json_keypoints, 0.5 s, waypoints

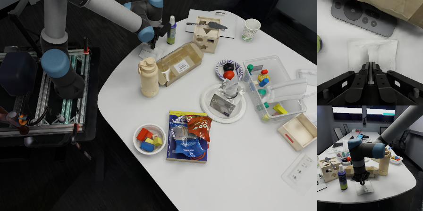R 446 244 59, -7 -11 -99, -57 -81 13, 5. Camera 421 -687 1116, 3 46 -89, 100 -6 0
{"arm": {"points": [454.5, 257.7, 177.7, 453.0, 254.5, 57.1, 438.8, 234.3, 60.3]}}

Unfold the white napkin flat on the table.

{"arm": {"points": [431.8, 225.5, 201.5, 433.9, 227.9, 81.1, 422.0, 211.2, 82.3]}}
